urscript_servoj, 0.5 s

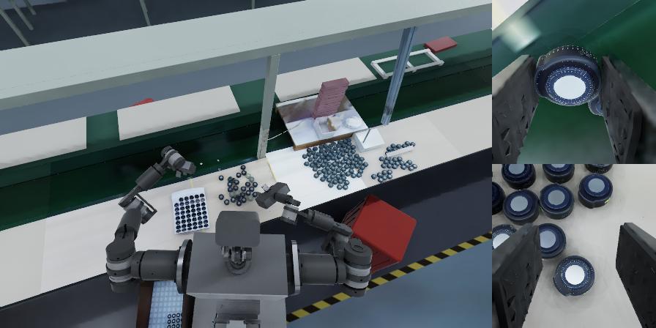R joints 135 -79 21 104 23 -75 -143, 434 -103 59, 50 40 -76, 63 -77 1, 37. L joints -137 -75 141 -74 -38 87 154, 555 330 37, 21 -6 -98, 25 97 0, 30. Camera -134 -15 1278, 52 0 -86, 2 -100 1
servoj([2.3497, -1.3767, 0.3740, 1.8117, 0.4024, -1.3093, -2.4924]) # right
rq_move(145) # right
servoj([-2.3980, -1.3140, 2.4553, -1.2843, -0.6616, 1.5150, 2.6879]) # left
rq_move(167) # left

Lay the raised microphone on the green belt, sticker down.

rq_move(147) # right
servoj([-2.4303, -1.2341, 2.4366, -1.1452, -0.6895, 1.3982, 2.7066]) # left
rq_move(200) # left
